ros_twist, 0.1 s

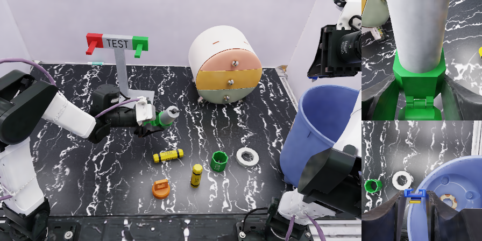R 250 -364 363, 77 9 -64, 10 -100 -2, 22. L 324 5 97, 21 -96 -19, -87 -10 -47, 46. Camera -254 -10 708, 69 -6 -72, -2 -100 6

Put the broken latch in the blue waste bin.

right_twist: {linear: {x: -0.079, y: -0.161, z: -0.077}, angular: {x: 0.10, y: 0.27, z: -1.15}}
right_gripper: {position: 0.000}
left_twist: {linear: {x: 0.000, y: 0.000, z: 0.000}, angular: {x: 0.00, y: 0.00, z: 0.00}}
left_gripper: {position: 0.035}
